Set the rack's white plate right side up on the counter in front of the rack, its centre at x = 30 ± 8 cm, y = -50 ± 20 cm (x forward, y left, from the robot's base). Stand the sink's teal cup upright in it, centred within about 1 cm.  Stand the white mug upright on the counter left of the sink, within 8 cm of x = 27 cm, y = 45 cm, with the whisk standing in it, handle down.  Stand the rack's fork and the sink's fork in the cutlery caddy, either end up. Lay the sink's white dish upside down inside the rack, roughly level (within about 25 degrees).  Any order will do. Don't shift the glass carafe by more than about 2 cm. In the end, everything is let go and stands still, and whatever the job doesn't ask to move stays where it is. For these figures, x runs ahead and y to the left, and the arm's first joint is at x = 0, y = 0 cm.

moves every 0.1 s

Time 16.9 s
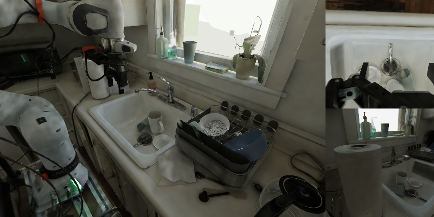C533 R447579407491600497431496572084e368508327

R505509507501493503500
R511518514502485505500
R516527521504479508492
R519532525504477510492
R520533527505476511490
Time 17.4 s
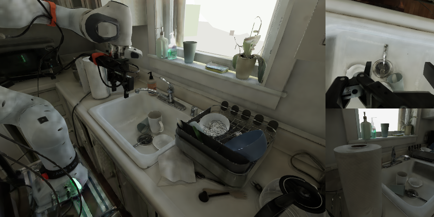C533 R451586411485599497419490557076e376504331

R521531529505475511500
R522527531505475511492
R523525532505475510500
R523525533506476510493
R524526533506476509500
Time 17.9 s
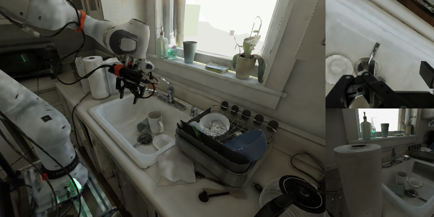C533 R457598418474597495407477529065e391498342

R524527533507476508493
R524527533508477507500
R523528532509477506493
R523528532510478505500
R523528532511478503495
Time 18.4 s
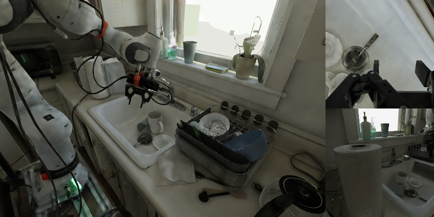C533 R463609427468595495405468499055e404497356

R524528533512478502500
R523528533514479501500
R523529533515479500500
R523530532517480499500
R523530532517481498500
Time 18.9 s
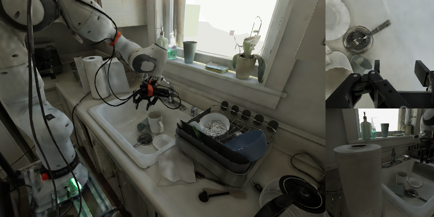C533 R469621436468595503410471469053e412499368

R522530532519482497494
R522529532520482496494
R522529532520482495495
R522530530520482495500
R522528529519484495500
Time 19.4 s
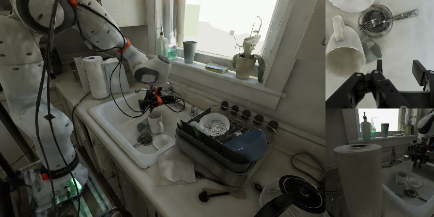C533 R475633446469593518419485444046e417502377

R521525526518486495500
R519521523515488496500
R516513518511492497500
R514509516510493497500
R514507516509494497500
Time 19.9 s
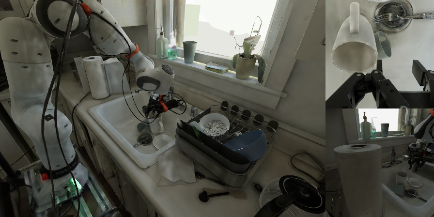C533 R478641451469591528427496432046e422505383

R513506515509494497500
R512507514508495497500
R512507513507496497500
R512507513507496497500
R512506513507496497500
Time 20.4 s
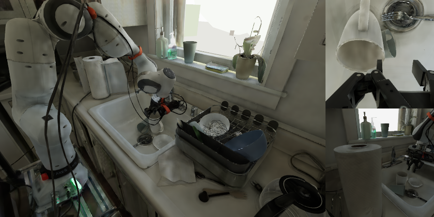C533 R480643454469590532431501428046e425507385

R511505512506497498500
R510502509505498498500
R509500508504499498500
R508499507503500498500
R508498507503500498500
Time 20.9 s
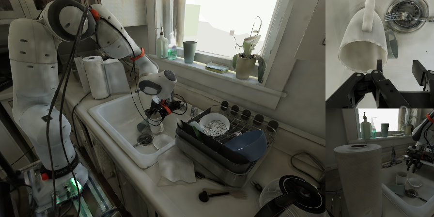C533 R481645455469589534433504426046e426508387

R508498507503500499500
R507499505
R505500503
R502500501
hold
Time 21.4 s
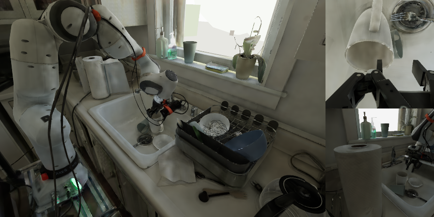C533 R483645456470588536433507426046e427509387

hold
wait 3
R495513505
R492526509
R489538513
R488546515
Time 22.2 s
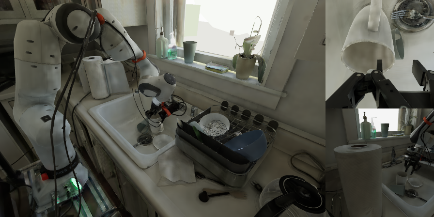C533 R480651459469588537432507427046e428511390

R492539513
R496529510
R500517507
R502509505
R503503503
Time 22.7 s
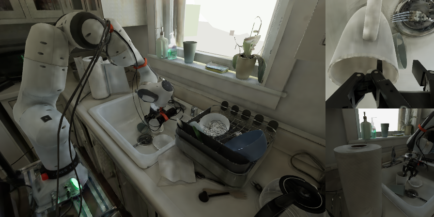C533 R477660462468588536433506426046e432516396

R502501502
R502501501500500499460
R502501501500500499460
R501501500500500499460
R501501500500500499467
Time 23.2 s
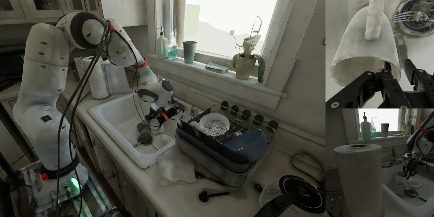C533 R477660463468588536433506426024e432516396

R501501500500500499476
R500501500500500499485
R500501500500500500493
R499501499500500500493
R499501499500500500493
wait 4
R499492498
R499482498
R499462496
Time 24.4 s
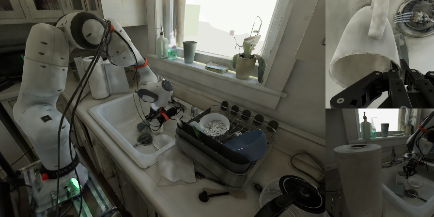C533 R478660463469588536433507426007e431515395

R498441494
R498442494
R494450493
R491465492
R490478491498500502493
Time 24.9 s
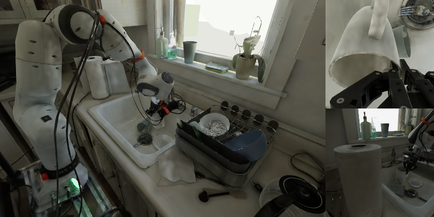C533 R479649463471588538433510427007e428511390

R490483491498500503493
R492484493498500502493
R494484495
R497486497
R498491498
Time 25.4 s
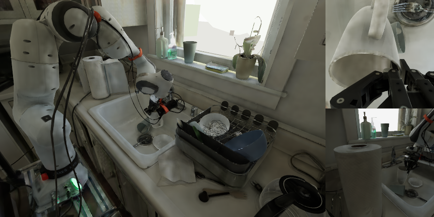C533 R477646462470588536433507426007e426509388

R499497499
hold
R501503501
R501503501
R502503502
R502503502
R502503502
R502503502
R502503502
R503503502
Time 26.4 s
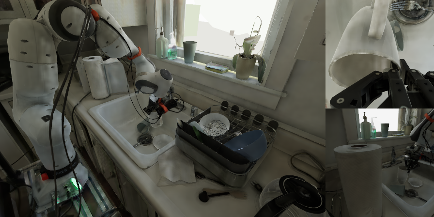C533 R477645461469588536433507426007e425508387

R503502502
R503501502
R503500502
R503500502
R502500502
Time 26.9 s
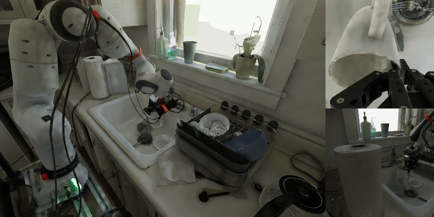C533 R477645461469588536433507426007e425508388

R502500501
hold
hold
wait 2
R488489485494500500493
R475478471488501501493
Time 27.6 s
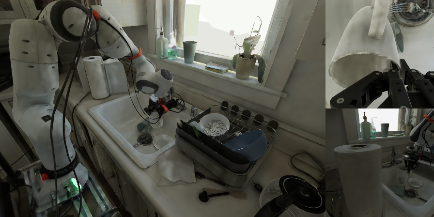C533 R477646461469588535433506426007e425508388

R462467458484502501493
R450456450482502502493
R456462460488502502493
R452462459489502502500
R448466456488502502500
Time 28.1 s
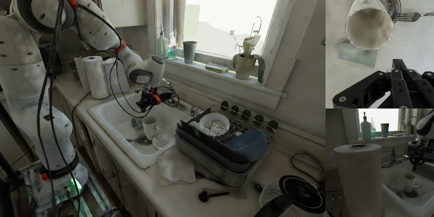C533 R467633450471594517432492427000e415501375

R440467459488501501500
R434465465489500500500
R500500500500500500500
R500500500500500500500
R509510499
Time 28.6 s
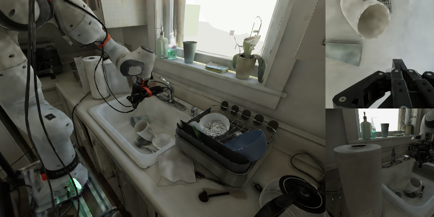C533 R458624445472595512432489428000e407498365

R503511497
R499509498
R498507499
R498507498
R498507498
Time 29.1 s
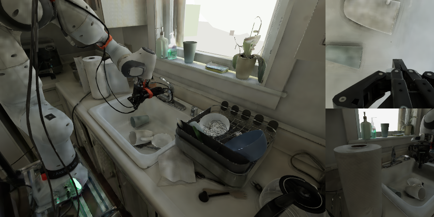C533 R459625445471595511431488428000e408498366

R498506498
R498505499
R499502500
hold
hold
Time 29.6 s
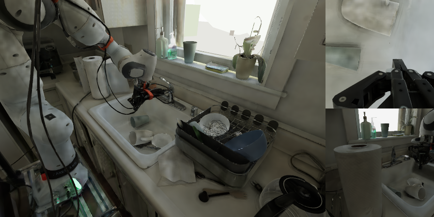C533 R459627444471595510432487428000e409498367

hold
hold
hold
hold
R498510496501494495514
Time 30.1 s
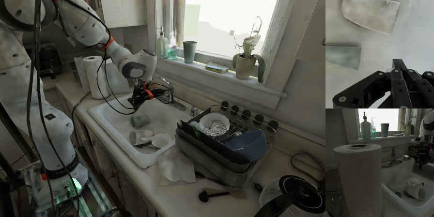C533 R459627445471595511432487427002e409498367

R496520492502488491500
R493531487502483487505
R491537481501481485500
R490538479500479484500
R491537478501479483500
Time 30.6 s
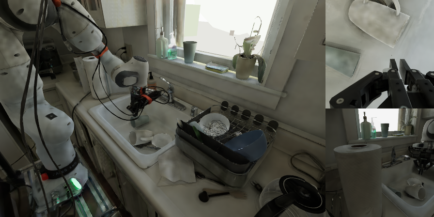C533 R458637442483598511447500415008e408498368

R491536480501478484508
R491535480501478484508
R490533482501478485509
R490532484501479486500
R490530487501479487507
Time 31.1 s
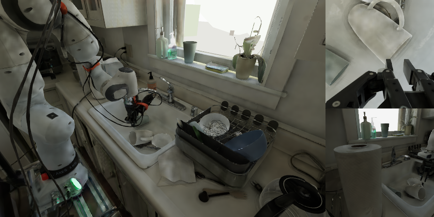C533 R456649437500599512470511405021e409499372

R489528490502479488500
R488527493502477488505
R487526495502476489500
R486525498502475490500
R486523500502475492500
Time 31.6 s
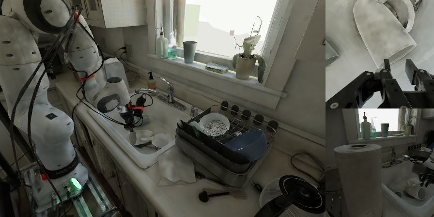C533 R453658436511598517501517401027e412502380

R487520503502475493500
R487517506502474495500
R487514508502475496505
R487511509501478497505
R488509508501481498500
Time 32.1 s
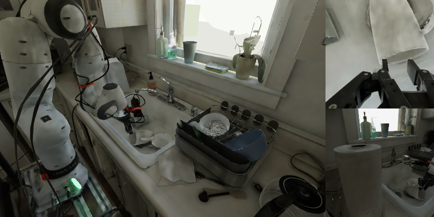C533 R450663439512597522530517406032e418505386

R490506506501487499500
R491505507501488499500
R491505507501488499500
R491506508502487499500
R490507509502486500500
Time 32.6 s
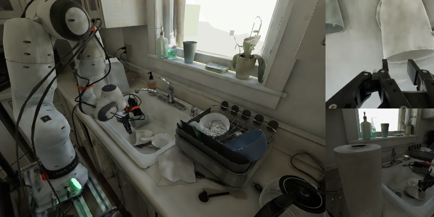C533 R448665441511596525544517412032e420507388

R492506507501489500500
R494505505501493501500
R495503505501496501500
R496502504501497501500
R496502503
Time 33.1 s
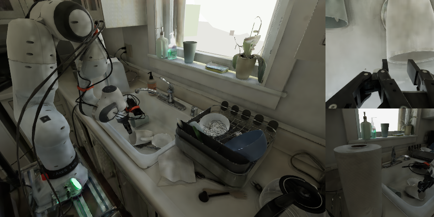C533 R447666442510596526550517415032e421508389

R496501503
R496501502
R497501502
R498501501
hold
